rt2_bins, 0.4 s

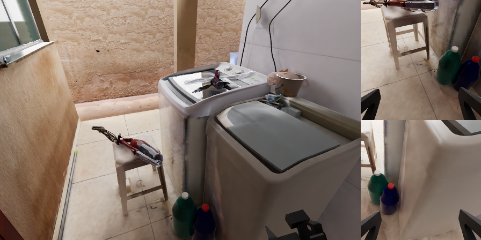R 444 -240 -110, 93 2 -38, 13 -95 27, 89. L 446 242 -237, 93 0 -38, 0 -100 -1, 89. Base. Head 0 29. Camera 150 59 405, 87 -1 -49, -1 -100 0

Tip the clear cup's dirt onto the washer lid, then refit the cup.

0 129 128 151 128 127 128 2 128 128 151 128 127 128 3 128 128 128 128 128
